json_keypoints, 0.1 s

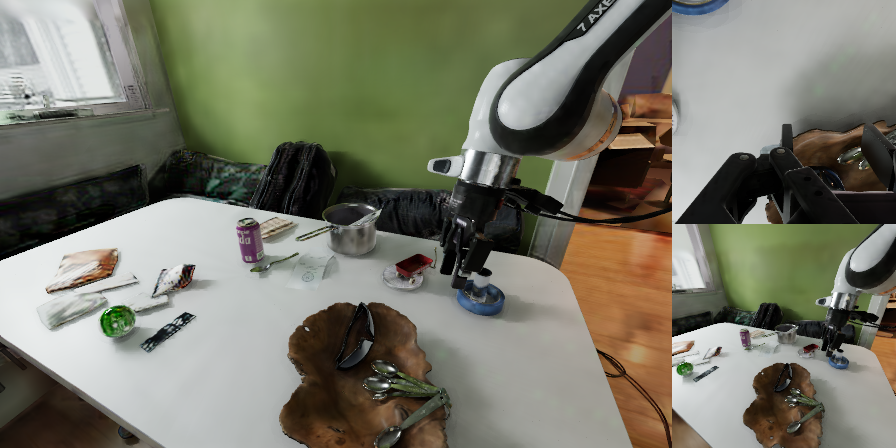R 492 150 139, 0 26 -97, -74 65 17, 54. Camera 292 581 459, 70 -57 -43, -65 -76 -4
{"arm": {"points": [491.8, 119.2, 254.9, 519.2, 126.5, 132.6, 464.5, 174.1, 145.4]}}

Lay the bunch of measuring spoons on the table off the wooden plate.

{"arm": {"points": [514.1, 165.7, 253.6, 523.1, 156.4, 128.8, 476.4, 211.4, 143.0]}}
